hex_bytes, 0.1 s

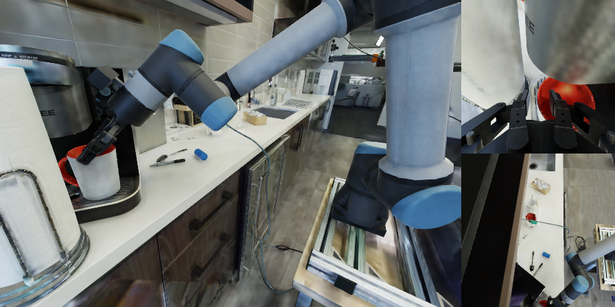R -283 168 366, -68 71 -20, -34 -6 94, 30. Camera 334, 2 40 92, 100 -5 0

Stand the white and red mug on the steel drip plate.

8038066EA8008008009E4
